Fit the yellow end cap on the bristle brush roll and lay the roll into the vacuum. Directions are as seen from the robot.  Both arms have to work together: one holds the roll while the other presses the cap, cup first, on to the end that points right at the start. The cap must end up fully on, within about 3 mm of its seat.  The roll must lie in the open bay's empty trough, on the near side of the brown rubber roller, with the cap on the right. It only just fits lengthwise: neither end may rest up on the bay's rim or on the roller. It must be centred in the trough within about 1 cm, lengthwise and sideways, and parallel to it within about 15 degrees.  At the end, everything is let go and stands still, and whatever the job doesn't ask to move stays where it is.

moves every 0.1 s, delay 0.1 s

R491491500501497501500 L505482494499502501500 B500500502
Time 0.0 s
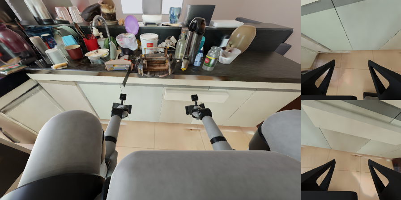C546 R588657381513566574598479502089e577603264 L447656383488565575598520498089e456603264

R482483499502494503500 L510465488499504502500
R472474499503491505500 L515446484500507503500
R467473497503489506500 L519443479498508503500
R466473494503489506493 L520443476497509504500
R467473494503489505493 L521443477497509504500
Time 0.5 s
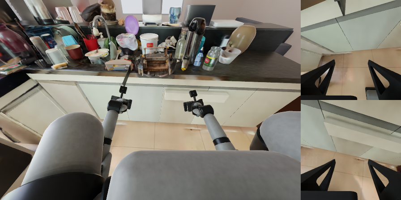C546 R577643382499562579598484514086e580603261 L453629375490566575596526490089e449602260

R467472496503489505493 L516442481497509503500
R466472496503489506500 L512441485498509503500
R466472496503489506500 L500439492498512505500
R466472495503488505500 L493443496497515507500
R466471496502488505495 L483448500495521512500
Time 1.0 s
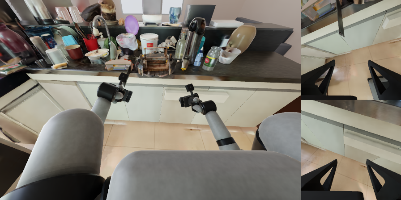C546 R561628381480556581595490530079e583602259 L456601368499570572591531471089e435588263

R467469497503489505495 L481449502494526514500
R466467498504489506494 L469451506494526516500
R466468497503489506500 L464454509493526516500e455393493
R467469496503489505495 L458458510492525516500e471398489
R466467497504488505500 L457455510492525516500
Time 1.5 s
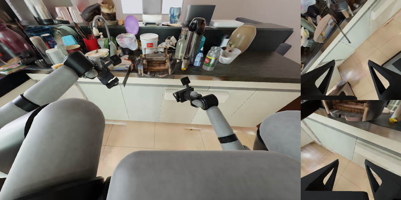C546 R547613380463549579589496545071e585601261 L447579372514577562562542434089e413554265

R468469497504489505500 L459458509493523515500
R470472497503490505500 L463461508493521513500
R475478497502492504500 L472470507495517510500
R480482498501493504500 L480477506496513507500
R487490498501496503500 L493491502497507503500
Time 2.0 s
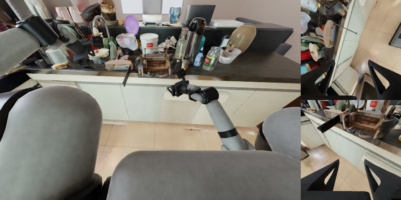C546 R535600380449542575582498557068e586598265 L429559377516586548524544414089e411531264

R492496498
R494499498 L501505499
R495500498 L501505498
R496499498 L501506498
R497500498 L500503499
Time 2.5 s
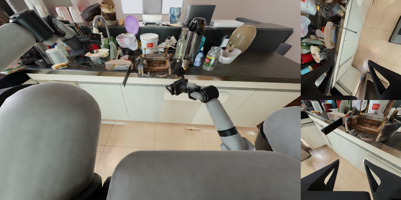C546 R533598380447541574581499559068e585598266 L428557377516587547519544412089e411531265

R498500499 L500502499
R498500500
hold
hold
hold
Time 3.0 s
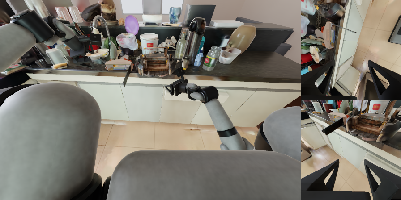C546 R532598379446541574580499559068e585598266 L429558377516587546519543412089e411531266

hold
B504503496
B508507491
B511510488
B514512488
B514513486
B515513486
B514513486
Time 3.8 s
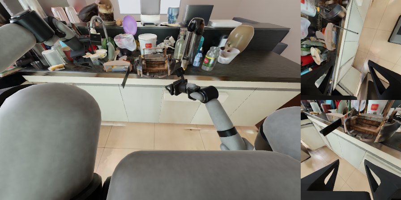C546 R532598379446541574580499559068e585598266 L429558377516587546519543412089e411531265

B514513486
B514513486
B514513486
B515513485
B515513485
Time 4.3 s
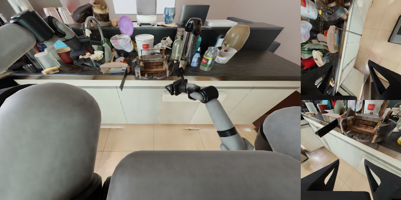C546 R532598379446541574580499559068e585598266 L428558377516587546519543412089e411531265

B515513486
B515513486
B514513486
B514513486
B514513486
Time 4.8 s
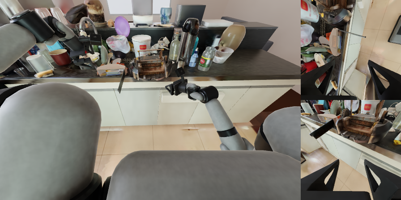C546 R532598379446541574580499559068e585598266 L428558377516587546519543412089e411531265

B514513486
B514513486
B514513486
B514513486
B515513486
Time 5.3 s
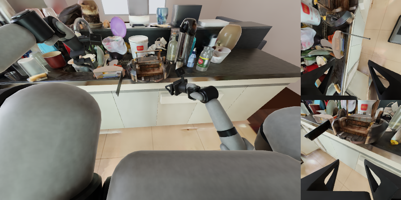C546 R532598379446541574580499559068e585598266 L428558377516587546519543412089e411531265

B515513486
B515513485
B514514486
B514514486
B514514486
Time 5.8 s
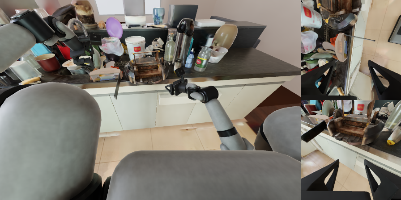C546 R532598379446541574580499559068e585598266 L428558377516587546519543412089e411531265

B514513486
B514513486
B514513486
B514513486
B514513486
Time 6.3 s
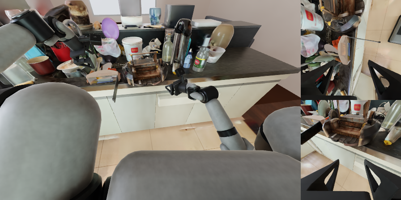C546 R532598379446541574580499559068e585598266 L428558377516587546519543412089e411531265

B514513486
B514513486
B514513485
B514513486
B515513486
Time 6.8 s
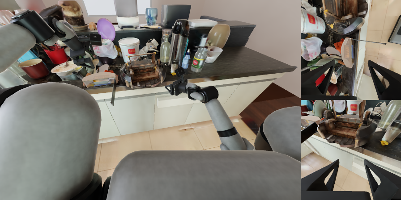C546 R532598379446541574580499559068e585598266 L428558377516587546519543412089e411531265

B515513486
B514513485
B514513485
B514513485
B514513486
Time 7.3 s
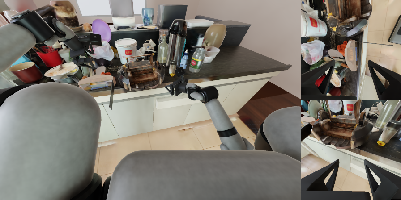C546 R532598379446541574580499559068e585598266 L428558377516587546519543412089e411531265

B514514486
B514514486
B514514486
B514513486
B514513486
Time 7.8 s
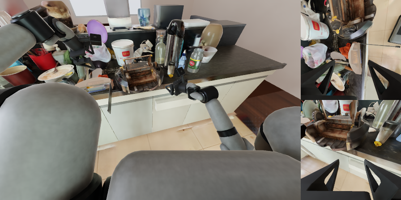C546 R532598379446541574580499559068e585598266 L428558377516587546519543412089e411531265

B514513486
B514513486
B514513486
B514513486
B514513486
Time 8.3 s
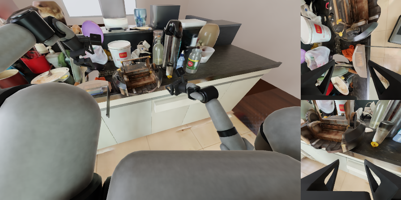C546 R532598379446541574580499559068e585598266 L428558377516587546519543412089e411531265

B514513486
B514513486
B514513486
B514513486
B514513486
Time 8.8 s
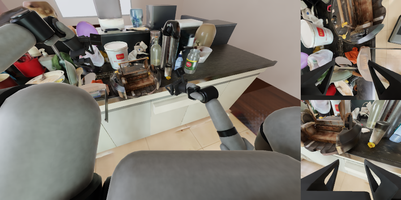C546 R532598379446541574580499559068e585598266 L428558377516587546519543412089e411531265

B514514486
B514514486
B514514486
B514513486
B514513486
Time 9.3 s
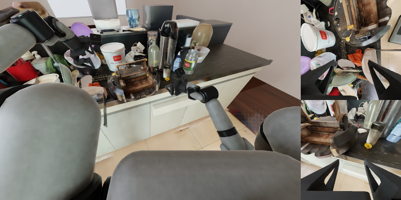C546 R532598379446541574580499559068e585598266 L428558377516587546519543412089e411531265

B514513486
B514513486
B514513486
B514513486
B514513485
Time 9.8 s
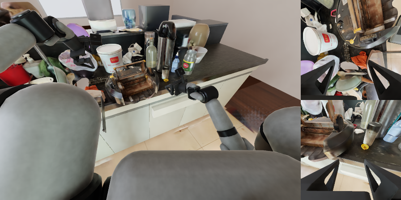C546 R532598379446541574580499559068e585598266 L428558377516587546519543412089e411531265

B514513485
B514513486
B514514486
B513514486
B513514486
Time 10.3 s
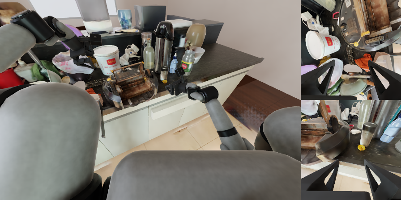C546 R532598379446541574580499559068e585598266 L428558377516587546519543412089e411531265

B513513486
B514513486
B514513486
B514513486
B514513486
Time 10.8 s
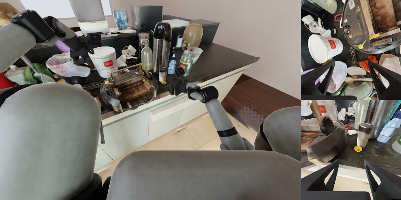C546 R532598379446541574580499559068e585598266 L428558377516587546519543412089e411531265

B514513486
B514513486
B514513486
B513513486
B513513486
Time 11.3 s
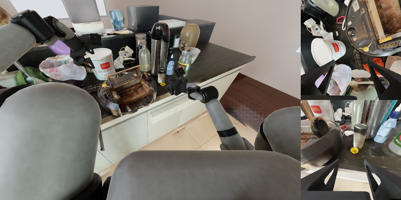C546 R532598379446541574580499559068e585598266 L428558377516587546519543412089e411531265

B513513486
B514513486
B514513485
B514514486
B514514486
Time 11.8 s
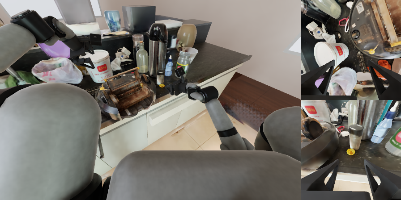C546 R532598379446541574580499559068e585598266 L428558377516587546519543412089e411531265

B510510490
B506507494
hold
hold
hold
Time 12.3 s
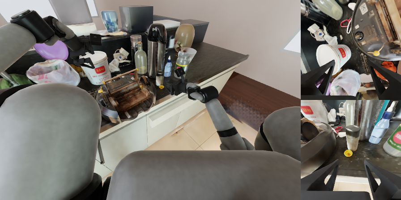C546 R532598379446541574580499559068e585598266 L428558377516587546519543412089e411530264

hold
R497502501499501499495 L489510491499497500495
R495504503499503499495 L478520481499493500495
R492505505498504499495 L467532471497490500487
R493508506497505499500 L462538466495489501490
R492507506498506498500 L458538465495487502486
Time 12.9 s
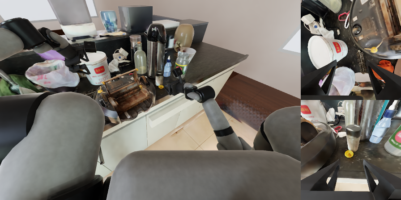C546 R529600380448542575582500557061e582599268 L417569368512588545531540414073e411520257

R492507506498506498500 L461534467496487501492
R492507506498505499495 L471530479498490501488
R493507507498506498495 L476528490500491501493
R493507506498505498500 L487533502499493500492
R492506506498505499500 L494540507498493499500
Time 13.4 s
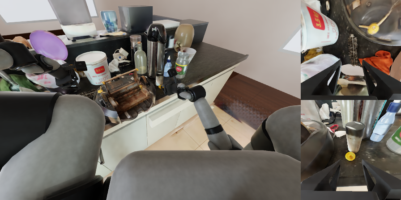C546 R525602383455545577587500550056e576600270 L404584359504590543544537418056e413511254

R496505505498504499500 L503534511499496498500
R496505503498503499500 L504526509499497498500
R499503502 L501512506
R500503501 L502504502
R502502500
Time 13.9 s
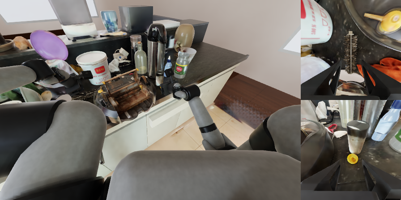C546 R522603384459546578589500546056e572600272 L404597362504591541550534420053e410525257

R502502501 L499498501
R502502501 L499498501
R502502501 L499498501
R501502500 L499498501
hold
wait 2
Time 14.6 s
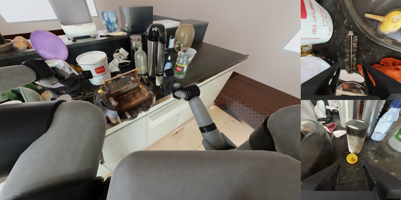C546 R523604385460547579589500546056e571600273 L404596362503591541550534420053e409526257

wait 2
R499504504 L499509504501500501500
R497508508 L499519509502500502500
R495509511 L501529511
R493507512 L504536508500500499500
R494505511 L504528508
R494504509 L505519508
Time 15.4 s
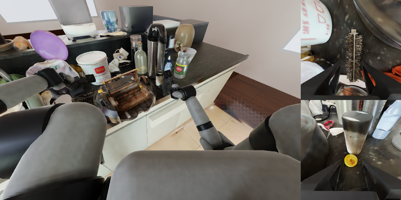C546 R522610389462549578590499544056e570599275 L403607367500590544549538421053e409539259

R495501507 L503513506
R494500505 L504510505
R496498503 L504507502
R497498501 L504504501
R498498500501499501460 L502502500500501500460
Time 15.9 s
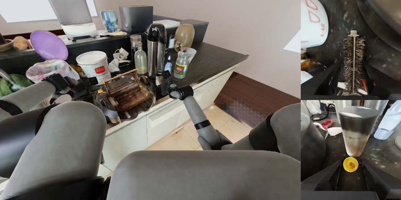C546 R521611391462548579590499544056e569599276 L403610369500590544549538422053e410546260

R498498500501499501460 L502503500500501500460
R498498500501499501460 L502503499500500500461
R499499500501499500466 L502503499500500500471
R500499500501500500466 L503502499500501499471
R500500500500500500466 L502502499500501500471
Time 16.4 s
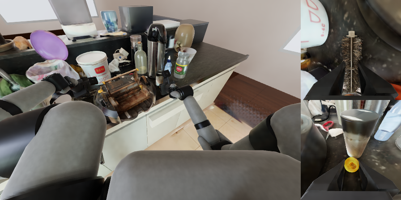C546 R520610391461547579589499545035e569599276 L403610370500590544549539422030e410546260

L502501500
hold
L501501500
L501501499
hold
R500493499 L502494497500497500490
R501485498 L502488494500495500490
R502476496502500498490 L503475492500491500490
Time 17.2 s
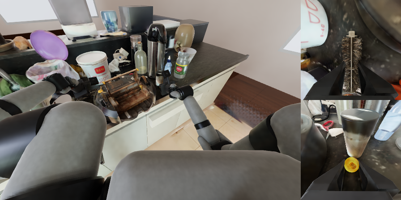C546 R520609391461548578589499545035e569598276 L405609368500590544551537423030e409543260

R502469495504501496490 L500464491501488501490
R504471490510502486490 L503456491502486502490
R504473486516503477490 L504453490501485502490
R506475483518504473490 L513452495500491501490
R509475483518505472490 L520449502
